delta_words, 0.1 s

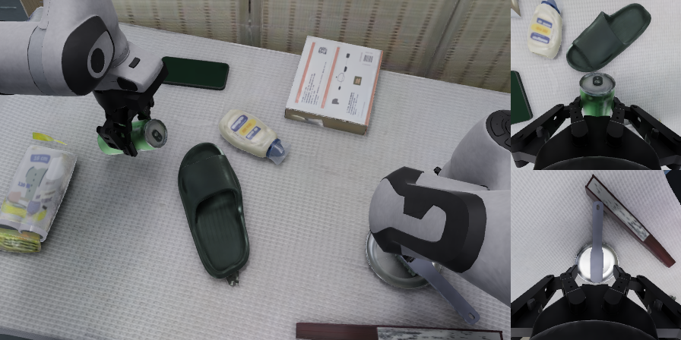R 282 769 292, 0 100 0, -82 0 -58, 72. L -214 765 493, 11 98 -15, -37 -10 -93, 53. Camera 867, 0 87 48, 100 0 0

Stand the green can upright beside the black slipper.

R right 0 open 1 L right 11 up 25 near 29 tipnear 6 cw 5 tipright 13 close 40
